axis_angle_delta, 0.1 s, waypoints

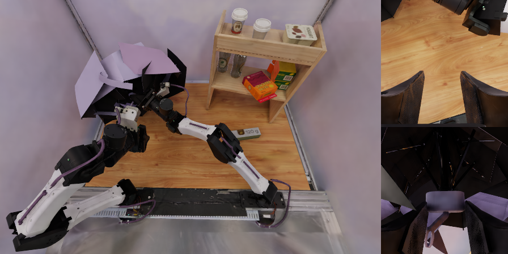R 414 294 241, 62 75 21, 46 -14 -88, 48. L 180 212 294, 82 -23 -52, -26 -97 1, 47. Camera -114 13 855, 51 2 -86, 2 -100 -1

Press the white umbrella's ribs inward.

right position: -0.1 -0.2 0.7; rotation: 0.21 0.85 0.49 12.3; gripper: 0.6
left position: 0.0 0.0 0.0; rotation: -0.50 0.14 0.86 0.6; gripper: 4.7
